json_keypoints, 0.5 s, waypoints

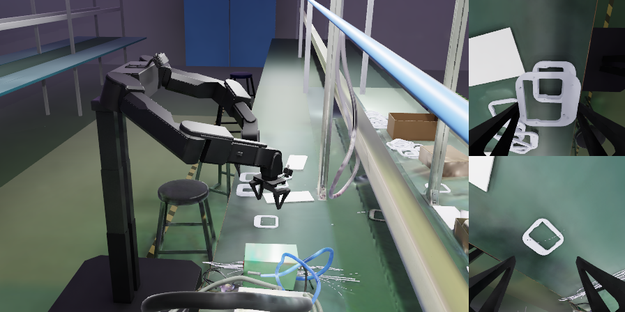R 525 -243 85, 0 0 -100, 71 -70 0, 99. L 441 35 66, 3 -15 -99, -100 -2 -3, 85. Camera 560 -1766 809, -10 93 -34, 99 10 0
{"right": {"points": [524.5, -242.6, 204.8, 482.7, -200.9, 84.7, 567.0, -284.4, 84.9]}, "left": {"points": [436.9, 53.1, 184.7, 388.0, 34.6, 64.5, 493.4, 36.4, 67.6]}}

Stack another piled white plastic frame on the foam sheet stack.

{"right": {"points": [524.2, -242.2, 202.2, 480.9, -199.7, 82.6, 566.3, -284.1, 81.9]}, "left": {"points": [427.0, 46.6, 161.4, 379.0, 28.6, 42.3, 477.4, 29.0, 43.2]}}
